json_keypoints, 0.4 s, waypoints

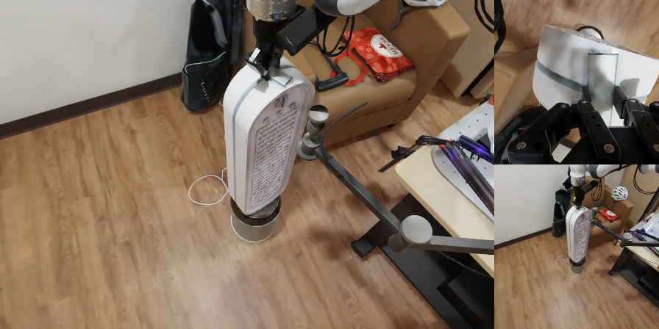R 412 591 368, 0 -6 -100, -29 96 -6, 31. Camera 13 938 946, 37 -27 -89, -57 -82 1
{"arm": {"points": [412.1, 598.7, 487.5, 419.2, 566.8, 369.2, 404.7, 615.4, 366.2]}}

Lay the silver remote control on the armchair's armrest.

{"arm": {"points": [419.8, 588.3, 520.9, 422.0, 570.6, 401.8, 416.3, 590.3, 400.5]}}
